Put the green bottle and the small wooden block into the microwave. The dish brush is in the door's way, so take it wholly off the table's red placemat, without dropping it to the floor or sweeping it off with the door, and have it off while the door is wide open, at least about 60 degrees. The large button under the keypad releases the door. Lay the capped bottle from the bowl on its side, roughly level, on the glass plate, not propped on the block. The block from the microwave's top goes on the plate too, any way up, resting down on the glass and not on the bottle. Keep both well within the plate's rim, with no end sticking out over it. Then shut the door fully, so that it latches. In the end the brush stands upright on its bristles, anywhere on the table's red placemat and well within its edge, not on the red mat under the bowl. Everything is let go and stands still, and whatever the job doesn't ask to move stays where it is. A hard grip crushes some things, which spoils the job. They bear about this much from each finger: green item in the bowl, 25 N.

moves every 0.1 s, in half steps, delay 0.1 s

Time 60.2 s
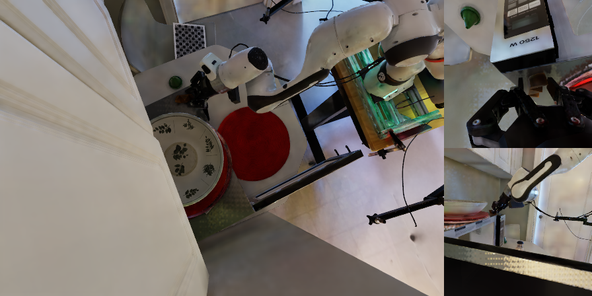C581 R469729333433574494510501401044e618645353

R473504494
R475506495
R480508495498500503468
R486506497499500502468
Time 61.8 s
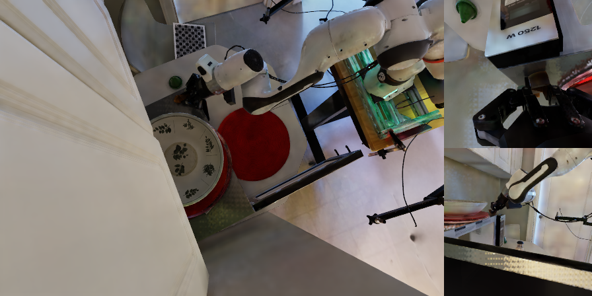C581 R465729332431572493510500401024e616648353

R554430505
R552450506
R545474505
R536494506
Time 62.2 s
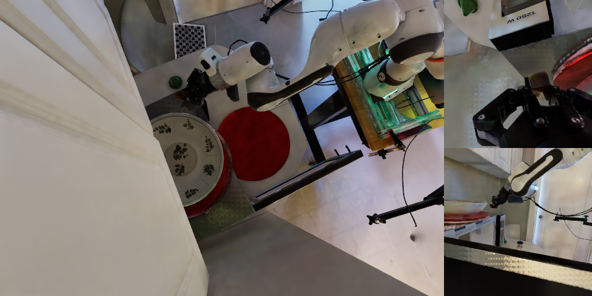C581 R468719332430571492510499401024e620643354

R527506506
R521508507
R518504505
R516500504
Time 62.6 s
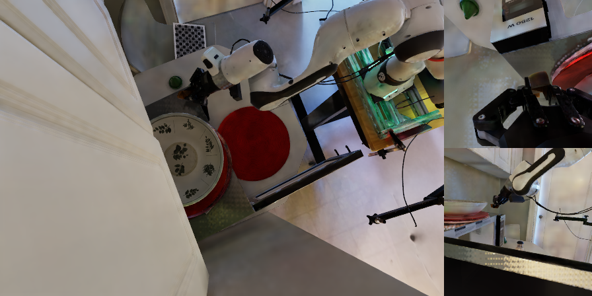C581 R470720332431572492510500401024e621641354

R510496503
R506496501
hold
hold
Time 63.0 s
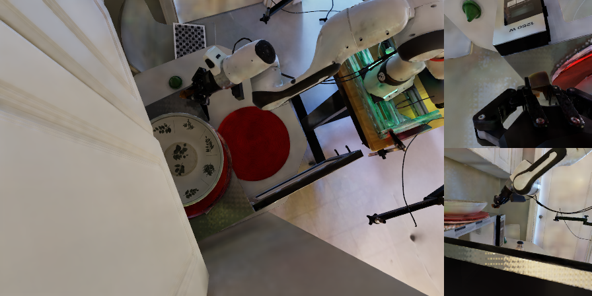C581 R472719333431572493510500401024e623639354

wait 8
R524504498499498497490
R553506495499496493490
R600510490500494488490
R639508486499492486490
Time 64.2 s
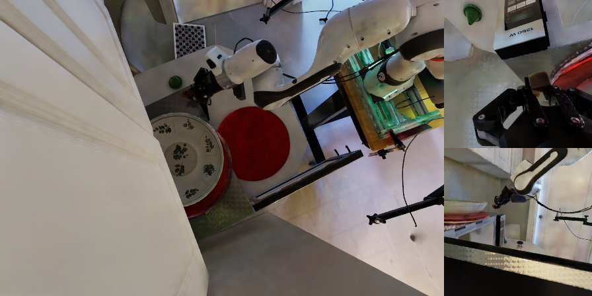C581 R474721333433574493511500401024e624637354

R661518475499490486490
R671530470499490486490
R652560454498490492490
R627584445497492498490
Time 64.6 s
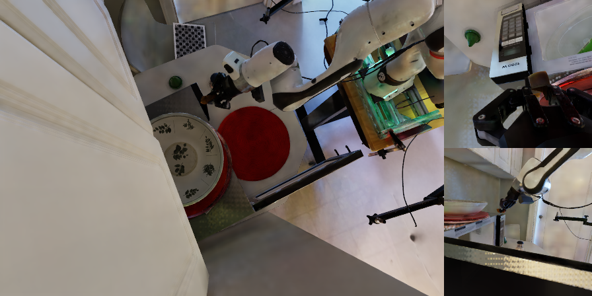C581 R493726329440579491514499401024e633630354

R596606435495494502490
R570618432493496505490
R548624431492496507490
R535626430491498509490
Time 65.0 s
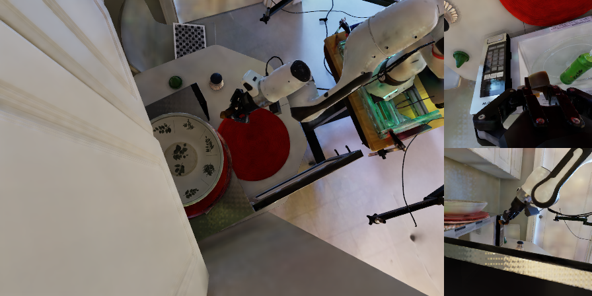C581 R510742319442580487518497402024e634629351

R518628423491498511490
R503626417490498513490
R471614405487498518490
R438604399488500521490
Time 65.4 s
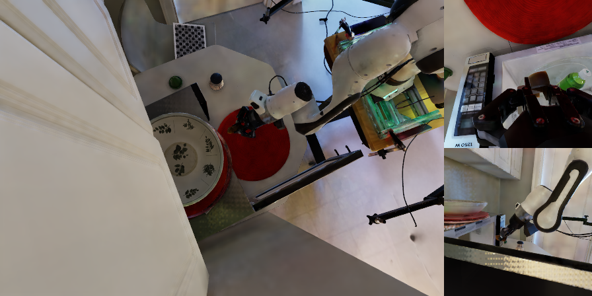C581 R516761307441579482522495403024e627639343

R401588394488502525490
R380578391488502530490
R365562397486502533490
R360552406485502535490
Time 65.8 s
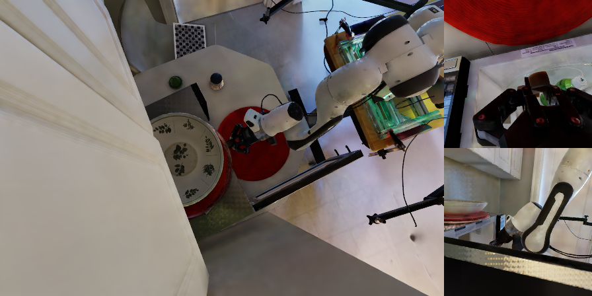C581 R508774292435573478524493403024e619657333

R358542418484502537490
R359532428481504538490
R377528440484504532490
R395526450485504526490
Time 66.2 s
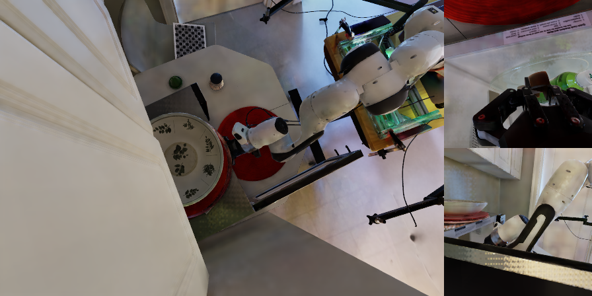C581 R491780281426563474526491404024e614678328

R419524461489502519490
R434524470491502511490
R452516483493504508490
R465508492494504506490
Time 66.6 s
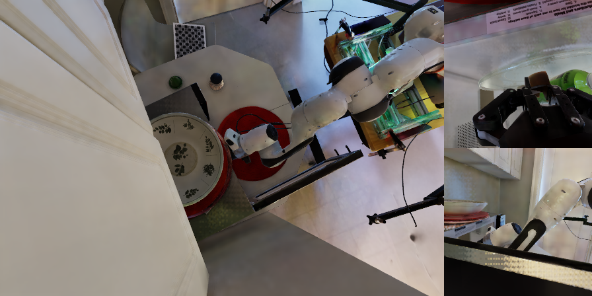C581 R482784275422556472527490404024e613694328

R476504498494504506490
R484504500495504504490
R489504503496504503490
R490504506496504503490
